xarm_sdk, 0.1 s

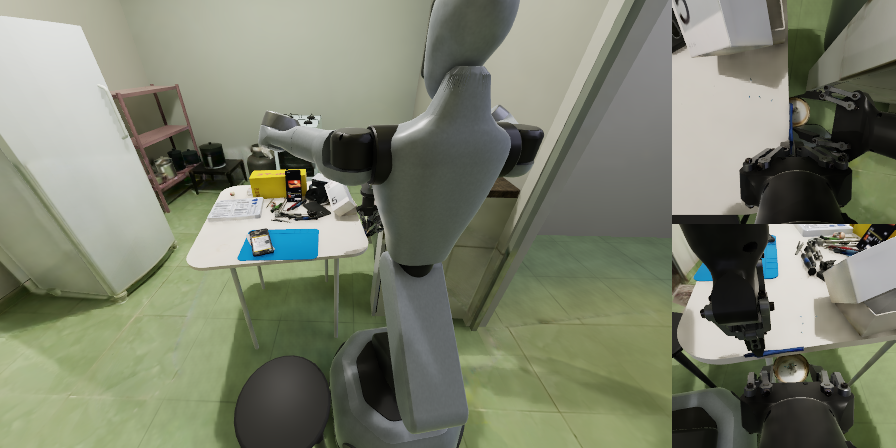R 343 57 -30, 13 70 -71, 98 -18 0, 57. L 300 69 13, -1 0 -100, -1 -100 0, 7. Camera -556 333 629, 82 -13 -55, -15 -99 0
right.set_servo_cartesian([343.2, 56.8, -30.1, 179.8, -45.0, 80.0])
right.set_gripper_position(537)
left.set_servo_cartesian([299.7, 69.1, 13.1, -179.7, 0.3, -0.4])
left.set_gripper_position(68)

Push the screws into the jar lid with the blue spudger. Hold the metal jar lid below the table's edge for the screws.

right.set_servo_cartesian([343.3, 57.0, -30.0, 179.8, -45.0, 80.0])
right.set_gripper_position(429)
left.set_servo_cartesian([299.9, 69.1, 13.1, -179.6, 0.6, -0.4])
left.set_gripper_position(0)
